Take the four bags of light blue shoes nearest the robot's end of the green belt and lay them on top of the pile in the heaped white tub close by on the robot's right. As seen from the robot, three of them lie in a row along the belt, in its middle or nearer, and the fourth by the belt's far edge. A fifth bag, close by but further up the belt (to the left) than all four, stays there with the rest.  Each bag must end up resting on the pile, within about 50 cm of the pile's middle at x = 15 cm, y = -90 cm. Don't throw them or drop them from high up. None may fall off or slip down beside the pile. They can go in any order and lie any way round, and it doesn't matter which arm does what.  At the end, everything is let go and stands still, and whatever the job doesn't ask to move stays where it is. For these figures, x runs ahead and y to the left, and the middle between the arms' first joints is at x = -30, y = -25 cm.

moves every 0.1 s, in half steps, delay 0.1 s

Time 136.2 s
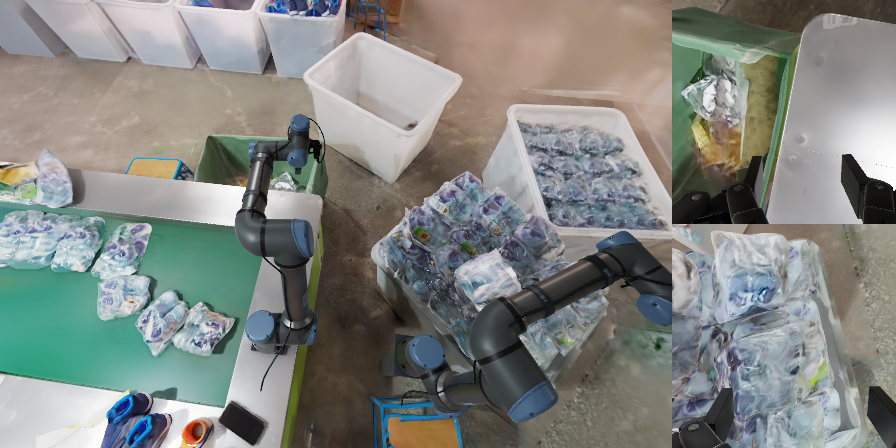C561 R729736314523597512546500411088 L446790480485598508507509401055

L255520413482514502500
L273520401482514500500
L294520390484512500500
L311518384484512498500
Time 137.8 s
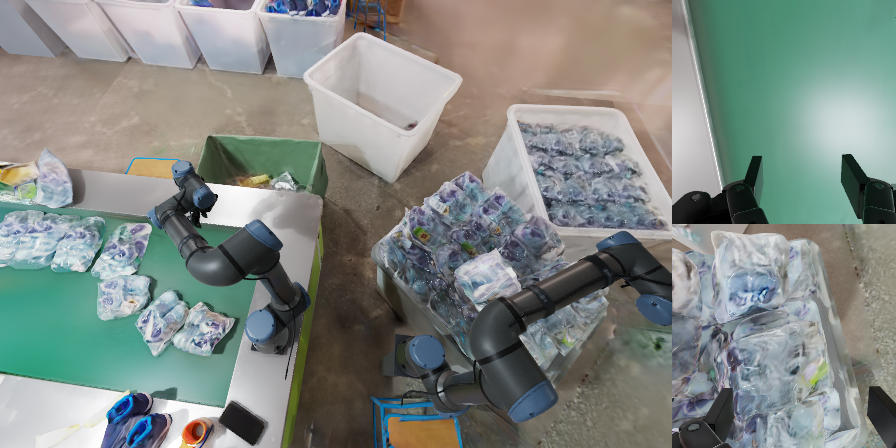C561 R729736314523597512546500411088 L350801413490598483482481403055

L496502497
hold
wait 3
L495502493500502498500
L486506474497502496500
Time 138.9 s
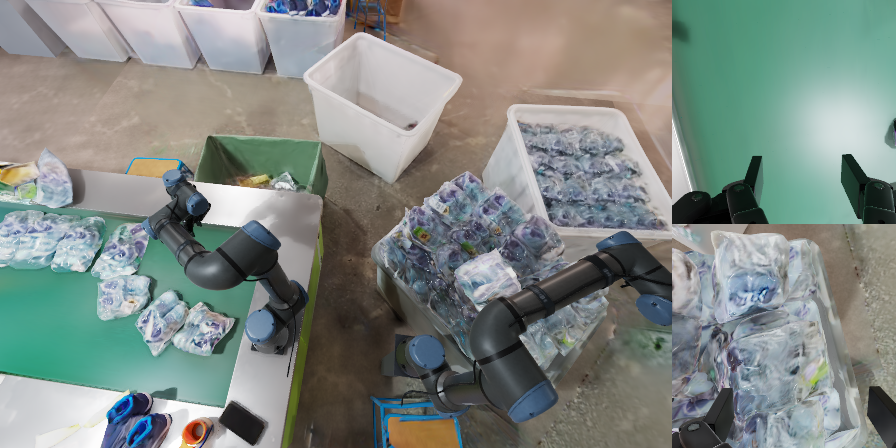C561 R729736314523597512546500411088 L343804401493598480478479405055

L458534346492512485500
L465538329492512483500
L478540319493514481500
L492544315497512480500
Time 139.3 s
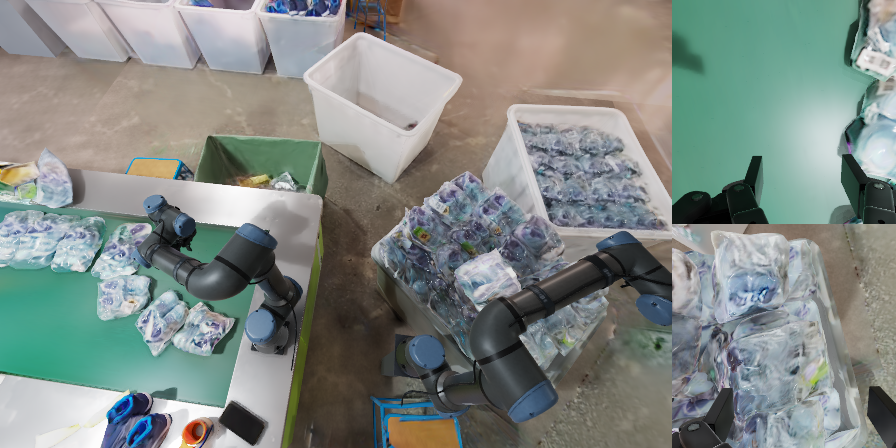C561 R729736314523597512546500411088 L336810373501597476469478408055

L508546317499514478500
L525548323501514478500
L543546333503514477500
L553544348505512477500
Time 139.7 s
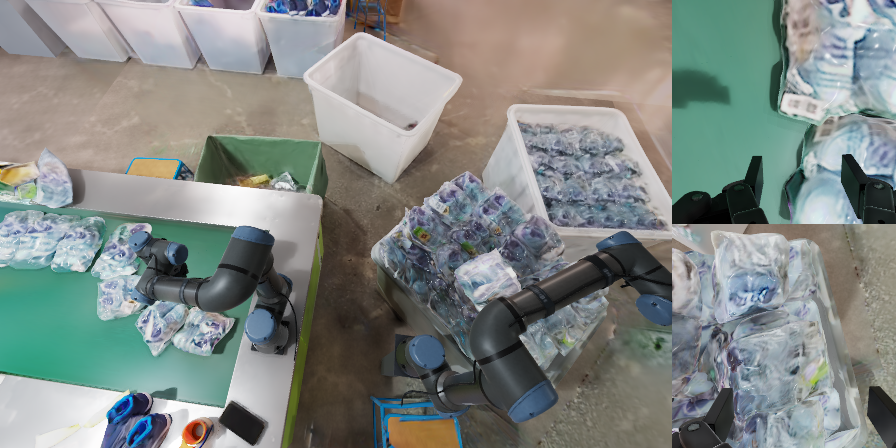C561 R729736314523597512546500411088 L338819340512596475458482411055

L561544365507512479500
L565542384508512481500
L566538405508510485500
L561532423508508485500
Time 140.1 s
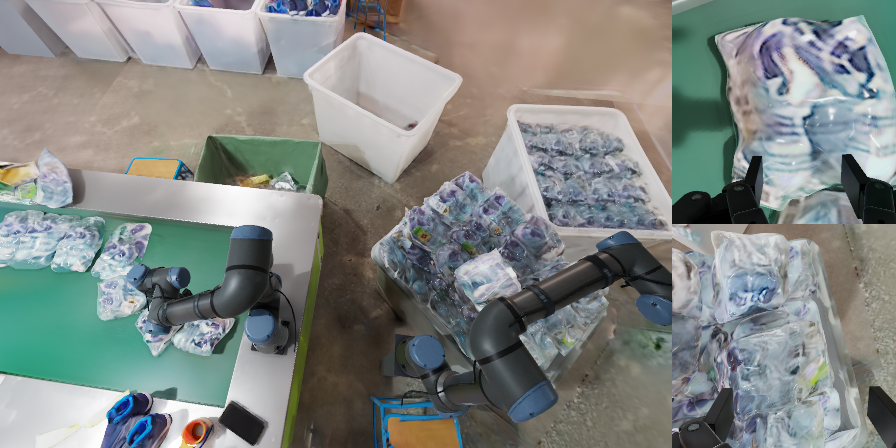C561 R729736314523597512546500411088 L349827316523595478450492414055

L551528443509506489500
L541520458507506491500
L525512477503504496500
L511504490
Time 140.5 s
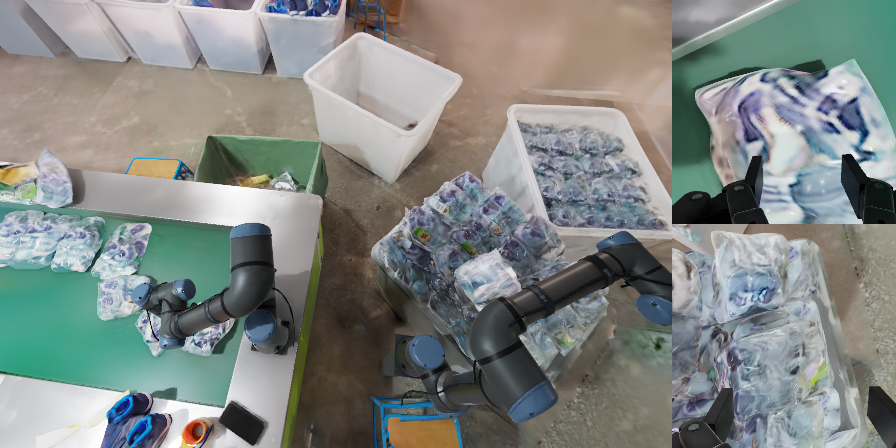C561 R729736314523597512546500411088 L358831306528594481446499416055

hold
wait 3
L506512499
L510522499
L510522497
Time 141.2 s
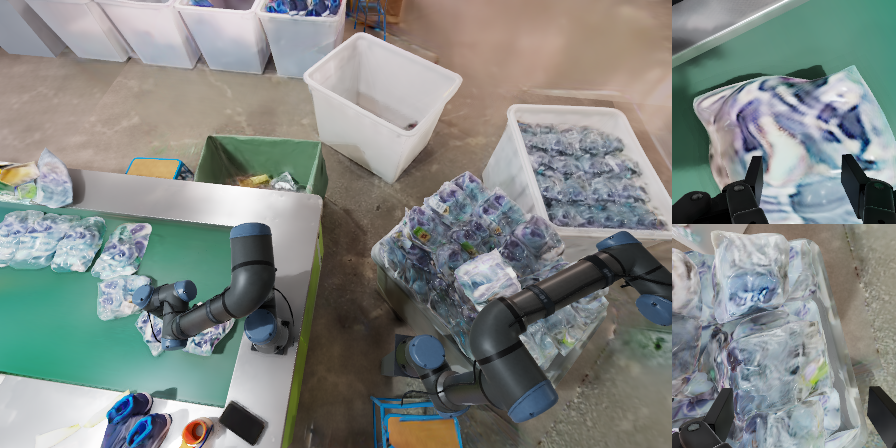C561 R729736314523597512546500411088 L360833305529594481446500416055

L508522497500502500500
L510524497
L508522499
L508520497
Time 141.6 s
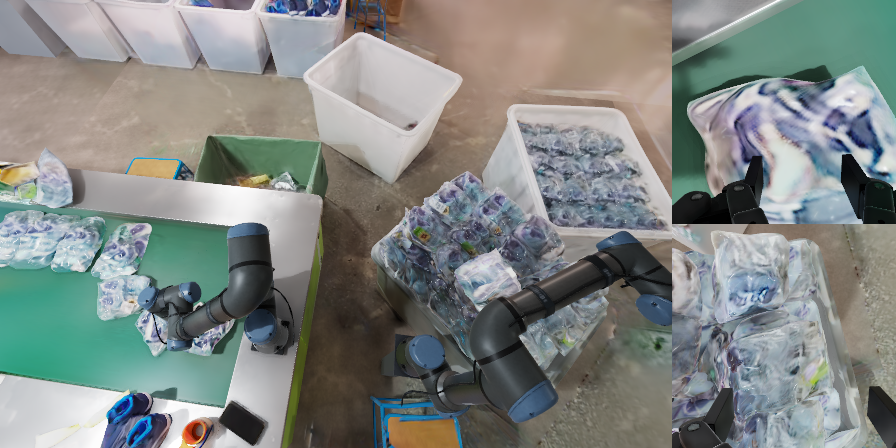C561 R729736314523597512546500411088 L361837305528594481445500417055

L507522495
L509530493
L509530495
L507528495
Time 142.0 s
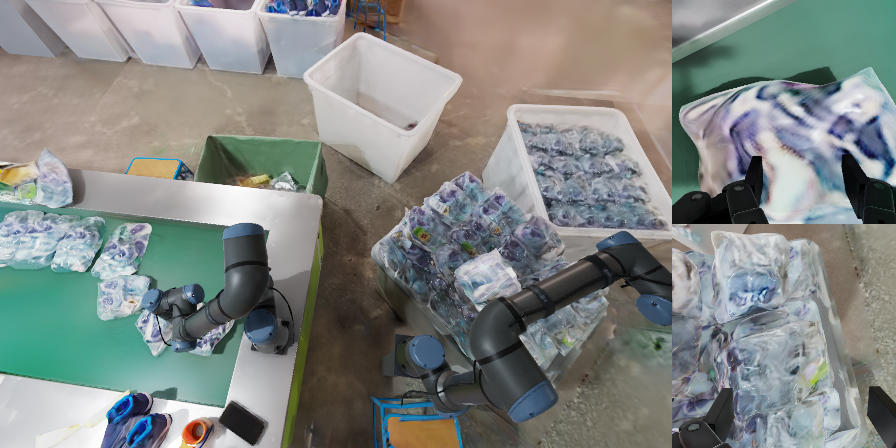C561 R729736314523597512546500411088 L363841304528594481445500417055

L509526495
L507524495
L507522495
L504516497500502500460
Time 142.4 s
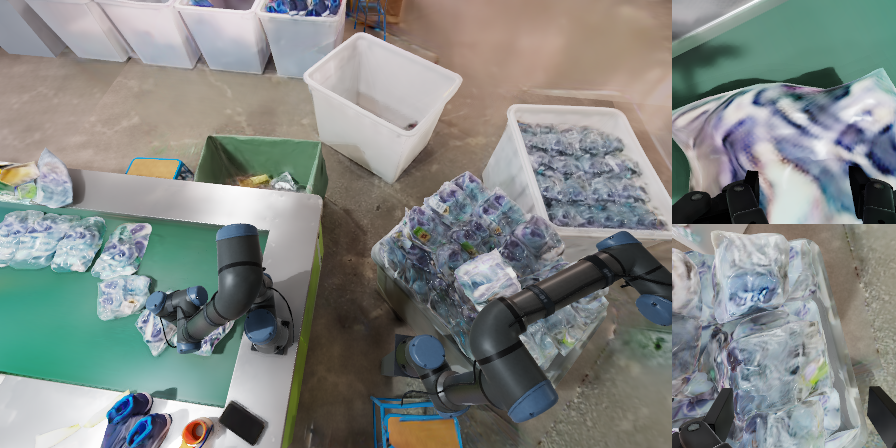C561 R729736314523597512546500411088 L364846303528594481445500417055

L504512497500502500460
L502506500500500500460
L502502500500500498463
L500500500500500498475
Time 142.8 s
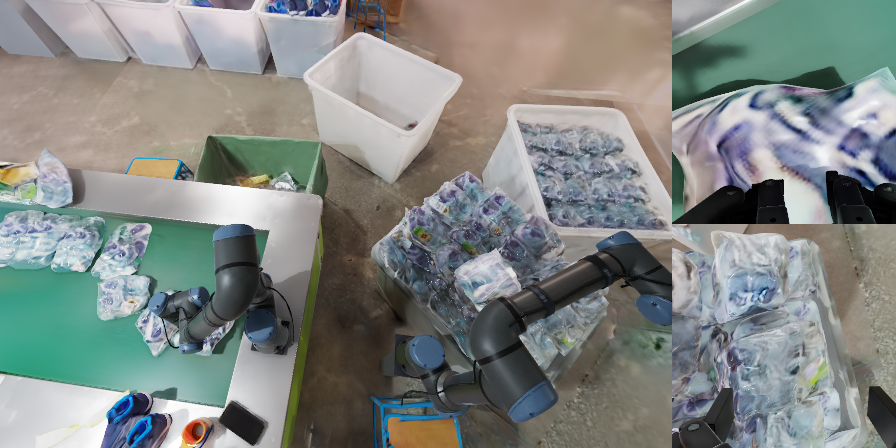C561 R729736314523597512546500411088 L365847303528594481444500417025

L500500500500500500475
L500490500500500500475
L500476500
L498466498
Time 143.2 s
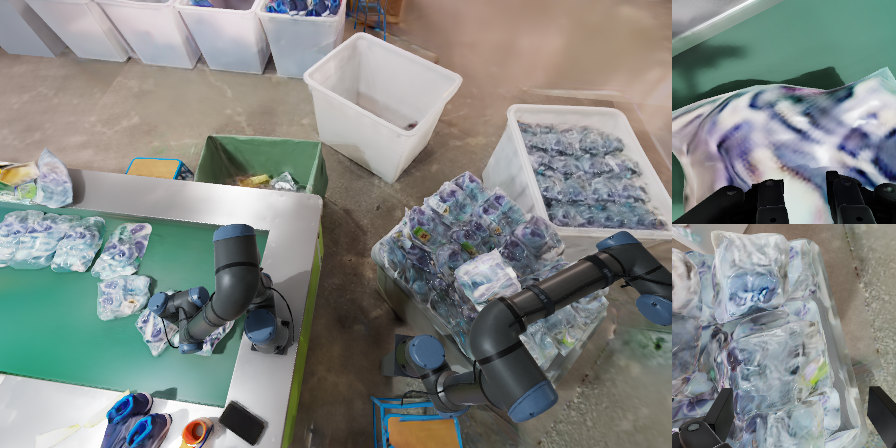C561 R729736314523597512546500411088 L365846303529594481445500417025

L498464498
L498470498
L500470498
L498468498
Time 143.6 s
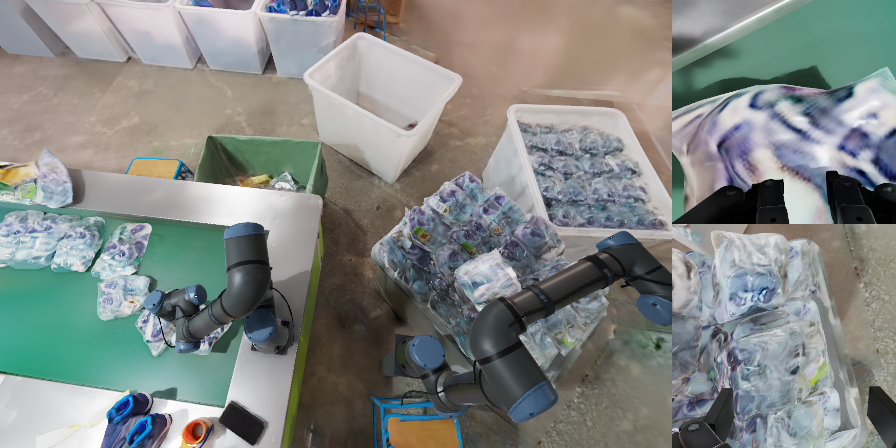C561 R729736314523597512546500411088 L365841303529594481445500417025

L498464498
L498464500
L498470500
L498470500
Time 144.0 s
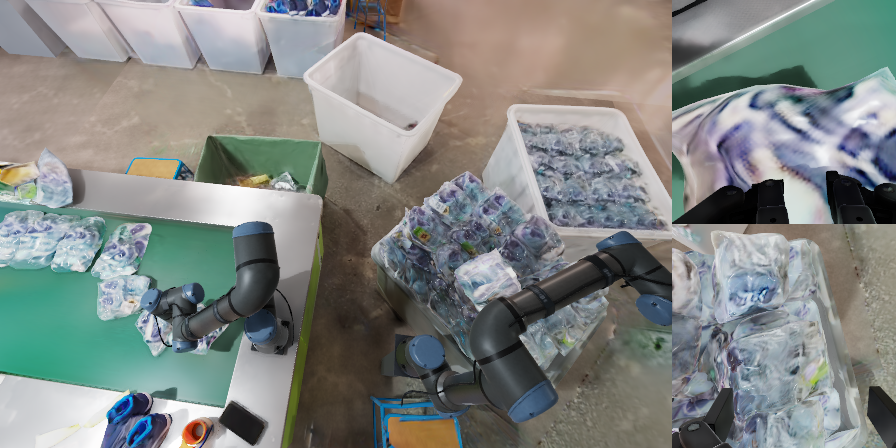C561 R729736314523597512546500411088 L365835303529594481445500417025

L498468498
L500464500
L500464500
L500470500
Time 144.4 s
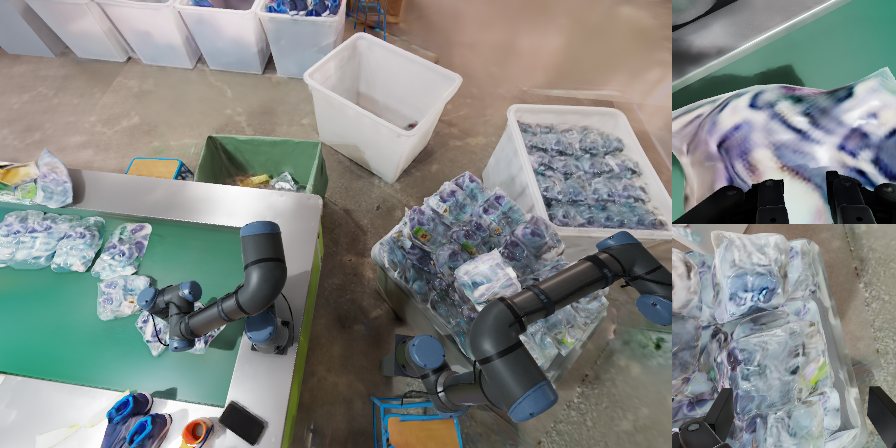C561 R729736314523597512546500411088 L365829303529594481445500417025

L498482498
L498492498
hold
hold
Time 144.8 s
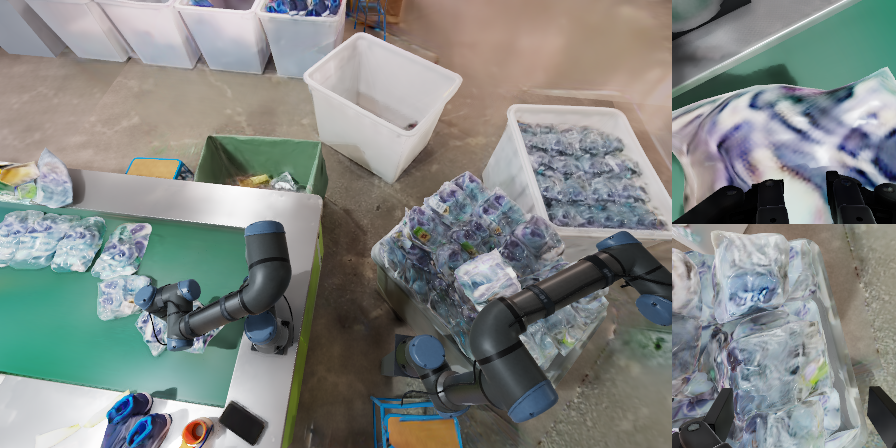C561 R729736314523597512546500411088 L365827303529594481444500417025

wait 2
L496498503
L487492512498498502490
L475484523497496506490
L461476539495494511490
L453470555494492513490
L445464572492490513490
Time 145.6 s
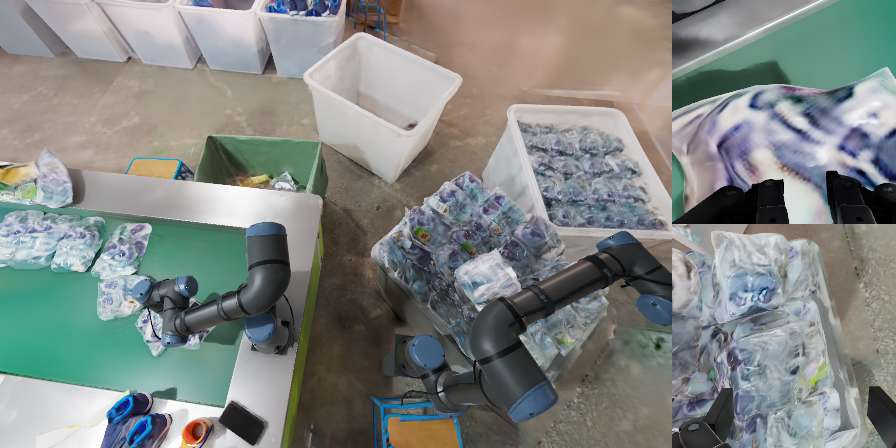C561 R729736314523597512546500411088 L360823307525595479447496415025

L441458588492488515490
L441452605492486519490
L445448620495486521490
L453448633495484523490
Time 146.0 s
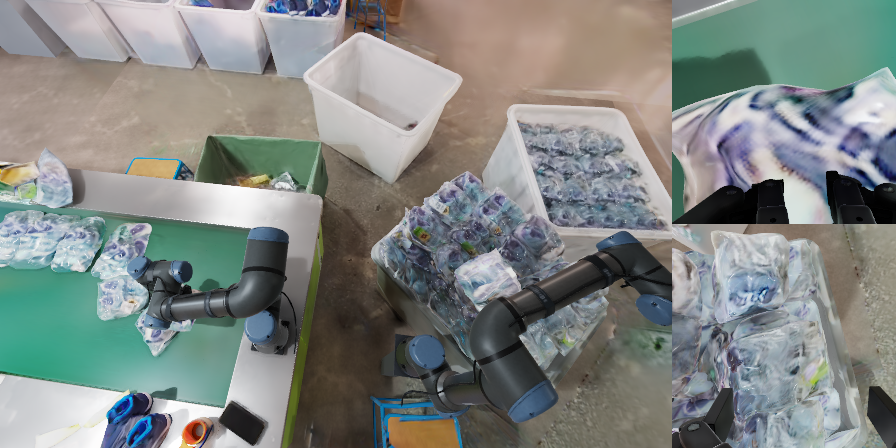C561 R729736314523597512546500411088 L349815324516596476455486412025

L463446646497484521490
L476448654499484522490
L489446661503486520490
L503450661505486520490
